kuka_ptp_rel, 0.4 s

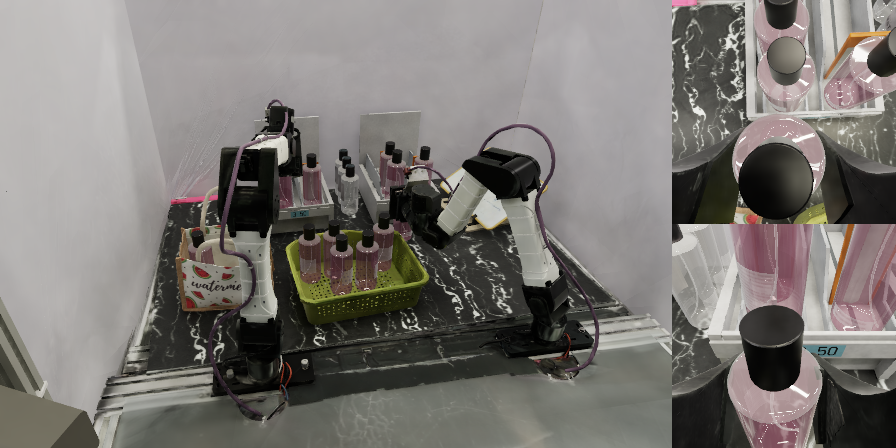R joints 33 118 49 68 33 1, 470 -108 104, 100 0 -1, 0 -100 0, 50. L joints -12 94 80 -18 -10 -5, 470 230 223, 85 0 -52, 0 -100 -1, 52. Camera -653 264 776, 83 -14 -54, -16 -99 0

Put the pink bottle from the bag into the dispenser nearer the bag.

R: PTP_REL {A1 0.00, A2 0.15, A3 0.07, A4 0.54, A5 -0.10, A6 -0.20}
R: GRIP(65.3)
L: GRIP(10.4)
